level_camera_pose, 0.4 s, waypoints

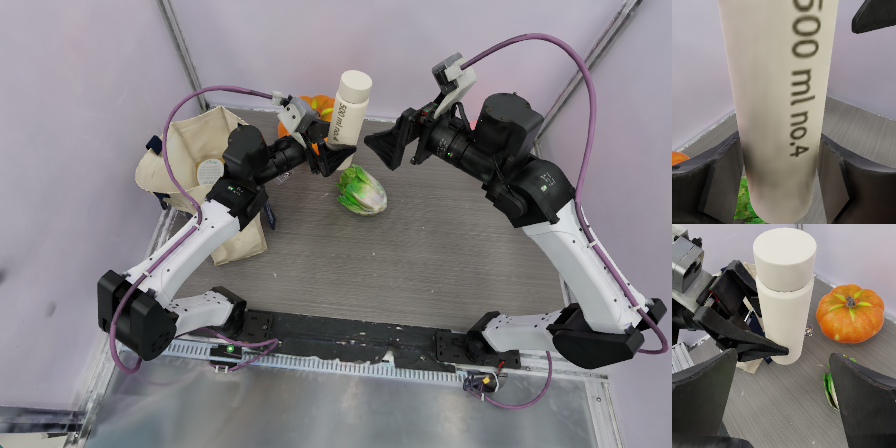R 100 458 444, -72 11 68, 69 17 70, 82. L 25 539 497, 86 -15 49, 49 -1 -87, 58. Camera 929, 2 87 49, 100 -2 0
R525614361428511568569517570082 L506635374586485549549499413058

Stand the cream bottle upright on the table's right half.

R509618376428511568569517570083 L506635374586485549549499413018
